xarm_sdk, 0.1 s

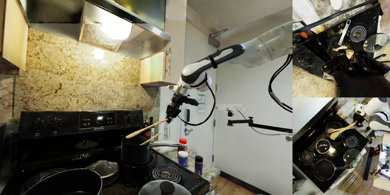R 548 -186 254, 35 16 -92, -63 77 -11, 25. Camera 351 498 373, 46 -89 1, -89 -45 5
arm.set_servo_cartesian([547.6, -185.7, 254.1, -173.3, 21.9, -138.5])
arm.set_gripper_position(246)

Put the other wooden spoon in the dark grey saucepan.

arm.set_servo_cartesian([552.8, -225.8, 252.5, -173.4, 22.3, -142.9])
arm.set_gripper_position(3)
